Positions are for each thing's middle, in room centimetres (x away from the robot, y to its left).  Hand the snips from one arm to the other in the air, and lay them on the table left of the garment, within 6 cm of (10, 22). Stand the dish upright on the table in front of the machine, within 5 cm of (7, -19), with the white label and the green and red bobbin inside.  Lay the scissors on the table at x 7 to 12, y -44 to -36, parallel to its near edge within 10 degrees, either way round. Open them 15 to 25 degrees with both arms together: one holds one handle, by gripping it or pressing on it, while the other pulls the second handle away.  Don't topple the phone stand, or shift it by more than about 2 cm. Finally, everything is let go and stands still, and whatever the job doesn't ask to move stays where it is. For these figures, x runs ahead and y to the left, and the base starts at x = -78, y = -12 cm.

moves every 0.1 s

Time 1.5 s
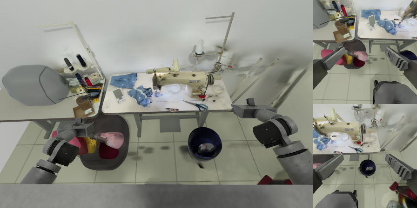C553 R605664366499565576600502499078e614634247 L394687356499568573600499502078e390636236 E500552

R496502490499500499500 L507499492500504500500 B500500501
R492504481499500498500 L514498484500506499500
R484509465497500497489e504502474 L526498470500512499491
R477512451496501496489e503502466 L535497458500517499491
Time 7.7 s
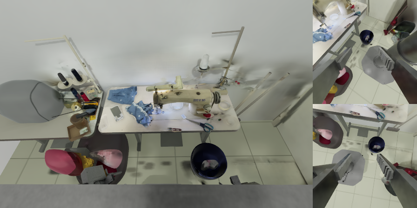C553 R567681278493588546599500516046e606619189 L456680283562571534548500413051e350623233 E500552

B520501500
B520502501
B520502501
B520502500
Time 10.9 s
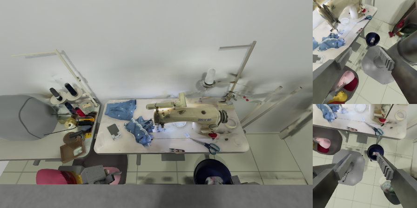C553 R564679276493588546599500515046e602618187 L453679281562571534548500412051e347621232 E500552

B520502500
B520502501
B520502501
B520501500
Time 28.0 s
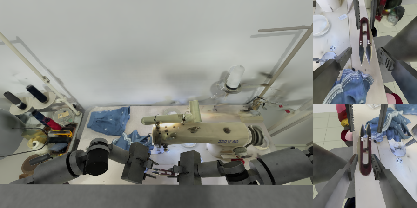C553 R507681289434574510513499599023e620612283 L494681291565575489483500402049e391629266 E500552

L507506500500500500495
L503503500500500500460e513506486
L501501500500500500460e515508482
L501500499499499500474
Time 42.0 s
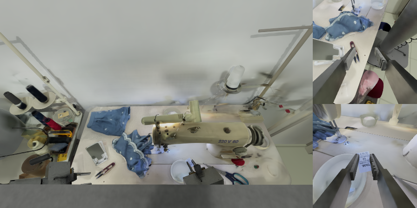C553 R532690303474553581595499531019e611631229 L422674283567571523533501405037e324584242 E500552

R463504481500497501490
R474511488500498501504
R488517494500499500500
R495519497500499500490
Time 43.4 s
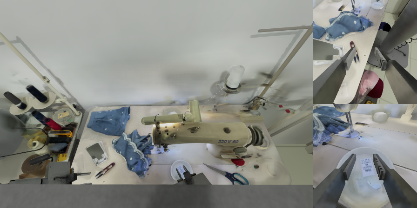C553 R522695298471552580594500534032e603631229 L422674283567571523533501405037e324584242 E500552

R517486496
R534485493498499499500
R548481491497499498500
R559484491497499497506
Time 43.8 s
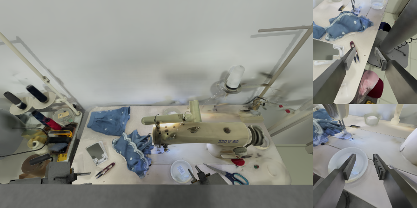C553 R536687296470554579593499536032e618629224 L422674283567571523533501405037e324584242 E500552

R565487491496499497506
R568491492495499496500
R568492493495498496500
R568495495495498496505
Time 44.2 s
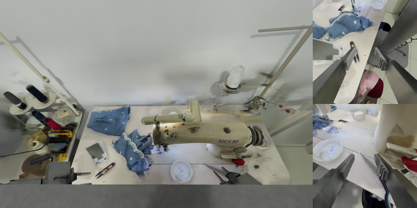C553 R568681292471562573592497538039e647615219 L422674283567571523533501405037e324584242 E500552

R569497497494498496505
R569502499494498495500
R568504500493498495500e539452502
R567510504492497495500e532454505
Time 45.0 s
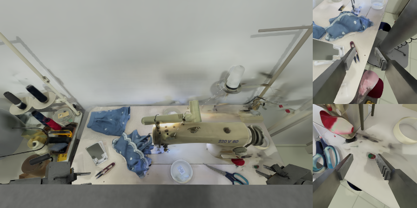C553 R618692296473580553588498548042e672587225 L422674283567571523533501405037e324584242 E500552

R514520511495497499500
R507511507
R501502502
hold
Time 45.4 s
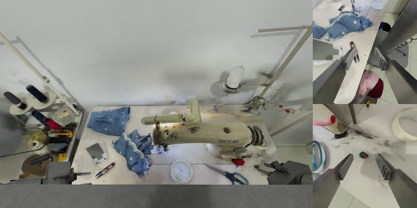C553 R621696298472582550587499549042e671589228 L422674283567571523533501405037e324584242 E500552

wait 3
R497508504
R494515508
R494513507
R495510505
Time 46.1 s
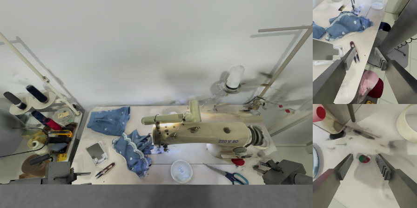C553 R620700301472582551587499549042e669593229 L422674283567571523533501405037e324584242 E500552

R497506503
R499502501
hold
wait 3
R500502499
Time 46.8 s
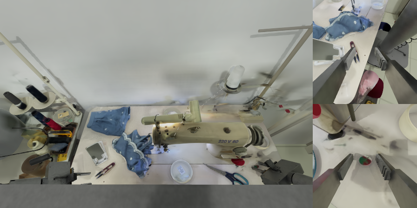C553 R619702302472582551587499549042e668594230 L422674283567571523533501405037e324584242 E500552

R500502499
R500502499
R501502499
R500502499
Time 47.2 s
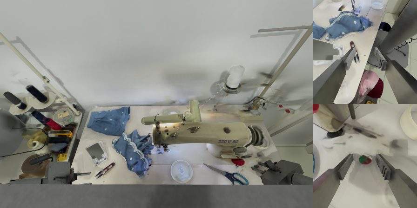C553 R619702301472582551587499549042e668595229 L422674283567571523533501405037e324584242 E500552

hold
R500500500
hold
hold
R500500500
R501499499
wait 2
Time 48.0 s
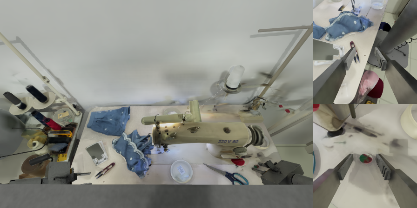C553 R619702301472582550587499549042e668595229 L422674283567571523533501405037e324584242 E500552

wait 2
R500499500
hold
R500500500500499500468
R500500500500499500468
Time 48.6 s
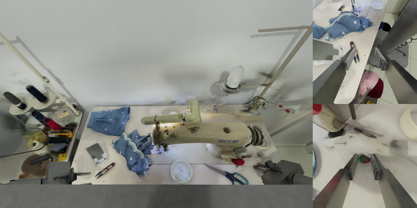C553 R619702301472582550587499550021e668594229 L422674283567571523533501405037e324584242 E500552

R500500500500500500487
R499500500500500500491
R500500500500500500491
R500500500500500500491
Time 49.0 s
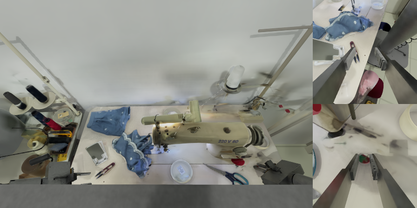C553 R619702301472582551587499549019e668594229 L422674283567571523533501405037e324584242 E500552

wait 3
R498495497
R495490493499501501490
R483488483499505502490
R470488475499507503490
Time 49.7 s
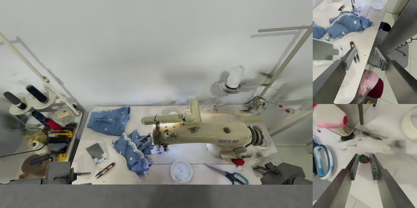C553 R613697296472581551589502545019e669592230 L422674283566571523533501405037e324584242 E500552

R453489475499507503490
R440489480500506502490
R435493484499505501490
R432494491500504501490
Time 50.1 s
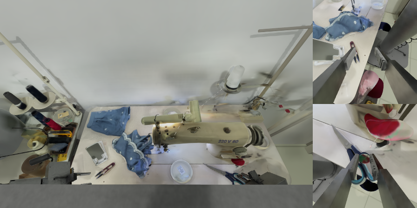C553 R588693288475581553592503538019e661604231 L422674283567571523533501405037e324584242 E500552

R429495495e453550497
R432495498500501499490e445548497
R429496499
R428497500501500500490
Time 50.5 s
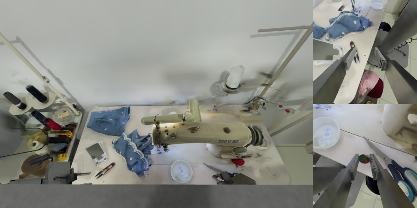C553 R558691288477581554593502537019e637623232 L422674283567571523533501405037e324584242 E500552

R429499502501499499490
R429501503500498498490
R437503502500497499490
R447506501500496499490e451507505
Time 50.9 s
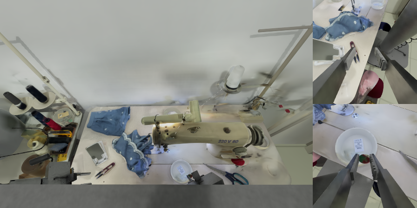C553 R531692289477581554592499540019e612631237 L422674283567571523533501405037e324584242 E500552

R466509500e469503500
R481511499499499501490
R493517499
R497519500
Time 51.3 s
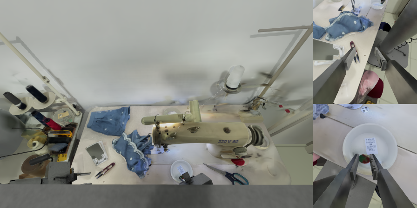C553 R524699289477582552591499541019e604632238 L422674283567571523533501405037e324584242 E500552

R500511500500500500514
R500502500500500500511
hold
hold
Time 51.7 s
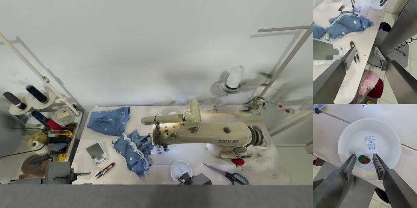C553 R524700289477582553591499541031e604632238 L422674283567571523533501405037e324584242 E500552

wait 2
R500490500
R501480499
R509481497502505500506
R517483495503509500506
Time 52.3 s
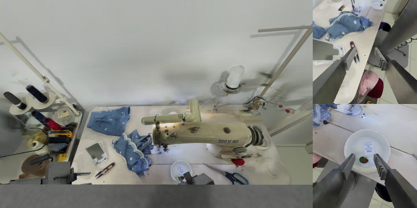C553 R526693288479581555593499537035e606631235 L422674283567571523533501405037e324584242 E500552

R536485487504513500516
R553486481505518500514
R561493477506518500515
R565498475506517500512
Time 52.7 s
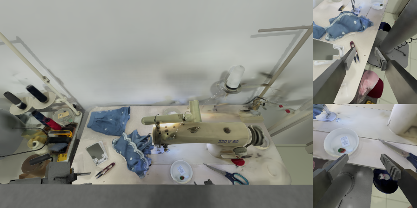C553 R548688280493575565599499512061e616629222 L422674283567571523533501405037e324584242 E500552

R566503477505517499510
R566508477505517499507e530483468
R564512484506518500500e524485475
R564516489506519500500
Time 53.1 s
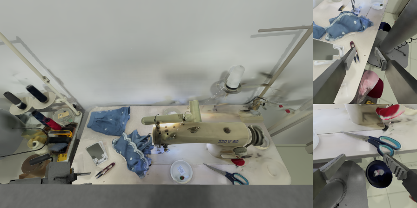C553 R573691272510571570599499487069e627623210 L422674283567571523533501405037e324584242 E500552

R546515498505515499500
R528513503503510499500
R514507503502506500500
R503502501
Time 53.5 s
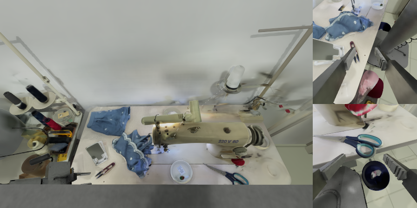C553 R587696272522567571596500470069e629622209 L422674283567571523533501405037e324584242 E500552

hold
hold
hold
R503507509
R506513519500499500500
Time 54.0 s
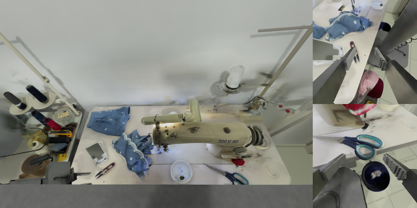C553 R588698275522567571596500470069e629623211 L422674283567571523533501405037e324584242 E500552

R506512518
R505509513
R502505507
R501501502
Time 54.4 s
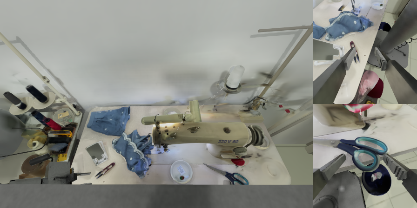C553 R590701279522566572596500471069e630624214 L422674283567571523533501405037e324584242 E500552

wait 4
R499501500
R500502499
R500502499
R499502499
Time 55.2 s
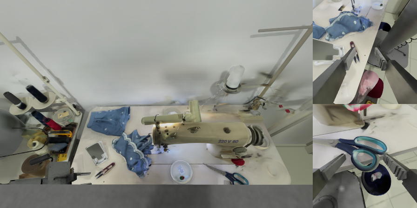C553 R590701279522566571596500471069e630624214 L422674283567571523533501405037e324584242 E500552

R499502500
R500502500
hold
hold
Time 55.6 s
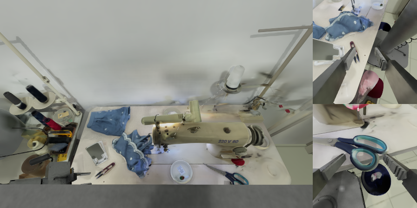C553 R590702279522566571596499471069e630624214 L422674283567571523533501405037e324584242 E500552

hold
hold
R500501500500500500460
R500500500500500500460
R500500500500500500460
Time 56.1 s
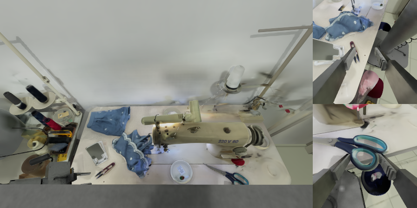C553 R591702279522566571596499471051e630624214 L422674283567571523533501405037e324584242 E500552

R500500500500500500460
R500500500500500500460
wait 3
R498493500500499500490
R497486500500498500490
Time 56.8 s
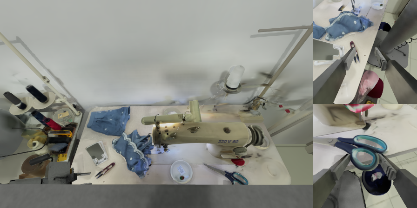C553 R589700279521567572596500472051e630624214 L422674283567571523533501405037e324585244 E500552

R485482500500492500490 L512500501494499496500
R473479501500486500490 L523499503489497493500
R460477503500482500490 L538496510483495489500
R450476505500479500490 L551496512477494486500
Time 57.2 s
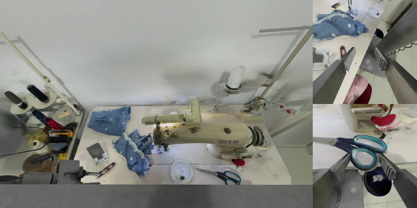C553 R576691280505567574600498494051e632623215 L434674284574565513537475411037e328590254 E500552

R446478507500479501490 L555493516476493485500
R444478508500479501490 L555492513474495486500e533533525
R442481509500480501490 L564497510469496484500e543546522
R444482509500481500490 L571498510466495482500e552552517
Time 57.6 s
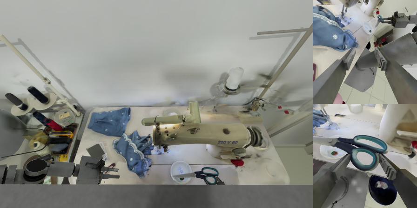C553 R550686285484567573597499523051e624627223 L447675289585553504538444426037e333604261 E500552

R442482509500480501490 L570496511469494481500e555550509
R443482507500480501490e481507517 L561494509474493482500
R444481506500480500490e480507518 L556494510476493483500
R445480505500479501490 L555496509476493483500
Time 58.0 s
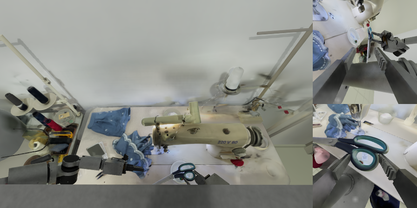C553 R522678288460567562583498556051e616631232 L476675294597525495522409465037e360624263 E500552

R458483503500484501490 L553497508476493483500e564529490
R472488501499489501490 L551499507476493483500e569523490
R485493500500494501490 L539498503482495487500
R497498500 L526497503489497491500
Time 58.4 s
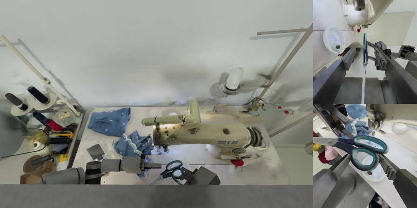C553 R512674289451567556574499567051e612632240 L495674296600503499503400496036e383632261 E500552

L514498502495498495500
L504497500
hold
hold
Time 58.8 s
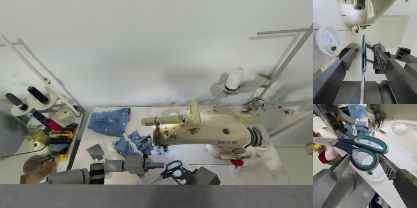C553 R512674289451566556574499567051e612632240 L497674297600500501500400498036e388632262 E500552

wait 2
L511501500500501500500
L522501499500502500500
L525501499500502500490
L525500500500502500490
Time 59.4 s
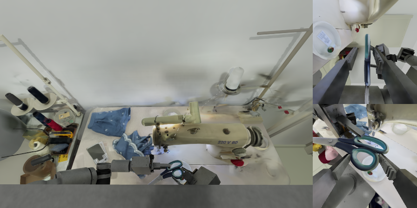C553 R512674289451566556574499567051e612632240 L505675296600501498501400499029e395632264 E500552

L515499500500501500470
L504498500500500499472
L500499500500500500490
L500499500500500500490
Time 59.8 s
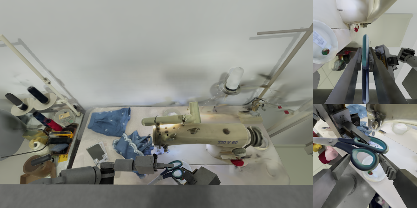C553 R512674289451566556575499567051e612632240 L508675296600500498500400499011e398631266 E500552

L500499500500500500490
hold
hold
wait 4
L498500503500495500490
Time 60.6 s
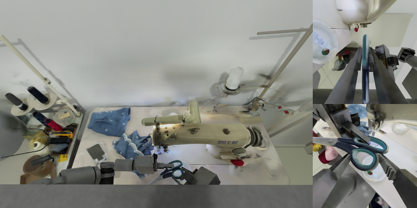C553 R512673289451566556575499567051e612632240 L508674296600500499500400498011e398632264 E500552

L495500505500490500490
L494500505499489500490
L494501505499488500490
L493501505500488500490
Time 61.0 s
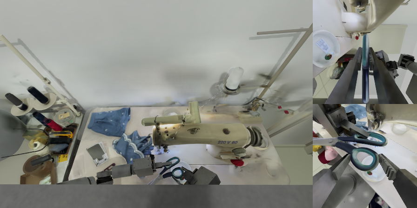C553 R512673289451566556575499567051e612632240 L505674299599500516500400498011e394635253 E500552

L493500505500488500490
L493500504500488500490
L493500504500489500490
L496499502500494500490
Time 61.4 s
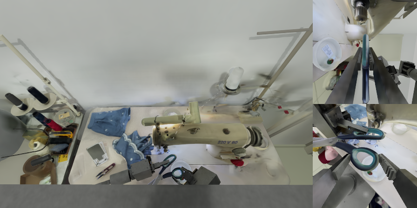C553 R512674289451566556575499567051e612632240 L503674301595500531500400498011e394636242 E500552

hold
hold
hold
L500500500500500500514
L500500500500500500514
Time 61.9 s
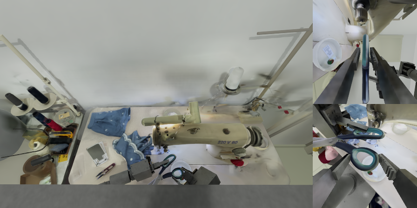C553 R512674289451566556574499567051e612632240 L502674301595500532501400499022e393636240 E500552

L488499496500500500511
L476499492500500500506
L468496484500502500505
L464493477500504500500
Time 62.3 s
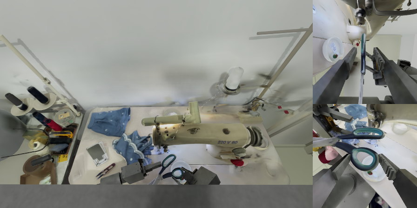C553 R512674289451566556574499567051e612632239 L492673297595500531500400499033e384636236 E500552

R511504501500504500490 L464492472500505501500
R521508501500508500490 L466488470500506500500
R537514499500513499490 L466487469500507500500
R550518497500518500490 L466486468500507501500
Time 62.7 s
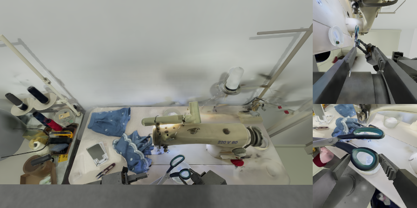C553 R523678288459566563584500554051e617630233 L477667284597500522500400499033e367632230 E500552

R554520491500518500490 L470489472500506501500
R556520489500518499490 L473490476499505500500
R555519486500517499490 L486495488
R556518483500516499490e518486471 L497500496
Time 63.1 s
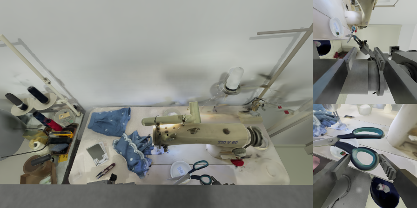C553 R547686283478566571596500529051e625626221 L468664276599500517500400499033e356627227 E500552

R555519482500516499490e517485473
R553519481500515500490
R554519485500515499490
R554520489500515499490
